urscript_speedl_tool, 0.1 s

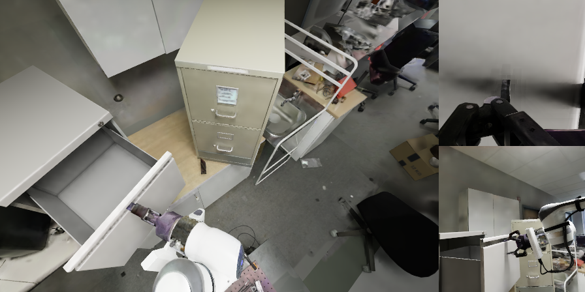R -252 591 120, -88 27 39, -25 -96 11, 64. Camera 1178, 0 86 51, 100 0 0

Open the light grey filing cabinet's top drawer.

speedl(in_tool([0.002, 0.080, -0.034, 0.08, 0.00, -0.01]), a=5)
rq_move(71)
